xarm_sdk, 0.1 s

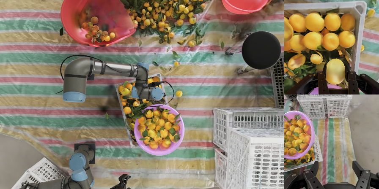R 377 -393 619, 47 -3 -88, -1 -100 3, 88. L 550 119 340, 2 -11 -99, 97 24 -1, 45. Camera 452 194 1990, 0 -3 -100, 100 0 0
right.set_servo_cartesian([377.2, -393.4, 619.4, 178.3, -27.7, 0.2])
right.set_gripper_position(850)
left.set_servo_cartesian([550.3, 118.5, 339.5, -179.7, 6.4, 104.1])
left.set_gripper_position(435)

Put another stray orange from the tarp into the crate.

right.set_servo_cartesian([377.3, -393.4, 619.5, 178.3, -27.7, 0.2])
left.set_servo_cartesian([551.3, 117.9, 312.1, -179.9, 6.8, 104.1])
left.set_gripper_position(42)
